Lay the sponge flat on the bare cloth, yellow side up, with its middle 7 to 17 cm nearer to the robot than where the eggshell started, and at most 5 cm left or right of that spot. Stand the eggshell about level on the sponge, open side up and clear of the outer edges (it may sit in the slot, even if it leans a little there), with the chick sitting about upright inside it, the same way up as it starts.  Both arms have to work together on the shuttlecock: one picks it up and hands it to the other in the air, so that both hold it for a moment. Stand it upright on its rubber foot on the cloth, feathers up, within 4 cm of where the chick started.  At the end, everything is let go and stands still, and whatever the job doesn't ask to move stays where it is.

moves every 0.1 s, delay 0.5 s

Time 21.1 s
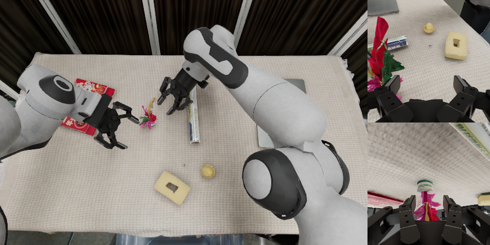C569 R482696337440562449565500424046e553612264 L459683307570566472465498407085e429557240

R498500503 L535523463521507525500
R501497508 L518534476515504515500
R504493512502502501500 L502530487508501506500
R504489513503502501500 L493524494503500501500
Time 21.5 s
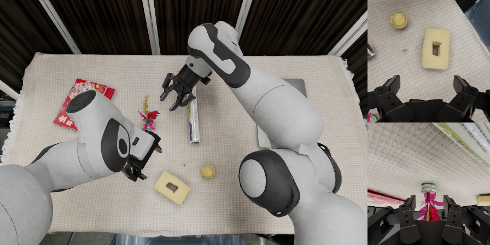C569 R484695340440561449566501425046e553617265 L479683280528594480452496412085e439544210

R503489510 L491515498
R501491505 L492509500
R501496501 L493506500503500499500
R500500498 L494505500503500499500
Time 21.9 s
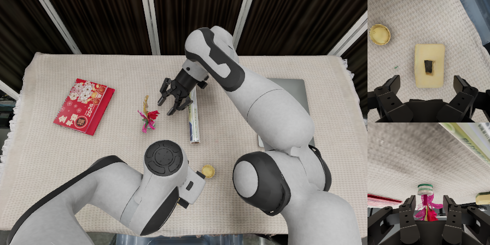C569 R482698338440559445567498425046e551621265 L492687268500600498445498416085e443543201

R500501497 L494505499
R500501497 L496504498
R500501497 L498503498
R500501497
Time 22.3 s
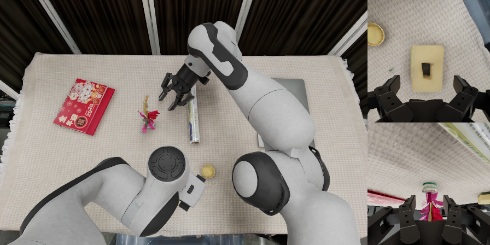C569 R483696341439560448565500424046e551622265 L492691267499600498446498416085e445544205

R501500498
hold
hold
hold
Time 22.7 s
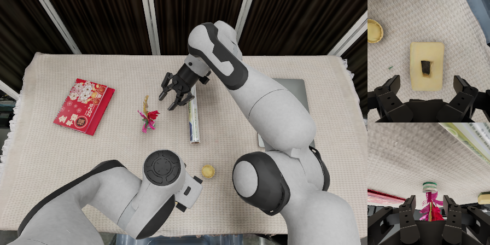C569 R483696341439560448565500424046e551622265 L490692267500600500446500416085e444544205

hold
hold
hold
hold
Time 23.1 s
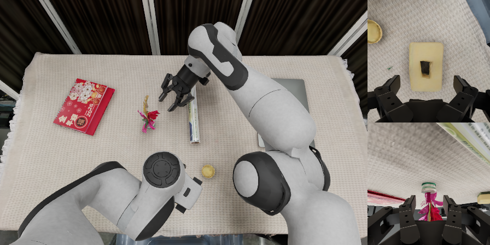C569 R483696341439559447565500424046e551622265 L490692267500600500445500416085e445544205

R500502501
R500502501
R500503502
R500502501
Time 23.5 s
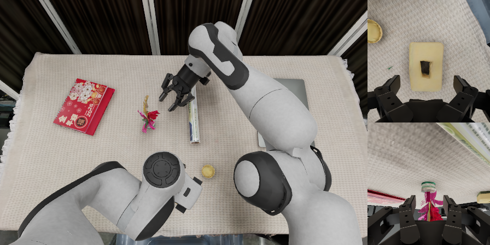C569 R483695341439559447566500424046e551621265 L490692267500600500446500416085e445544205

hold
hold
hold
hold
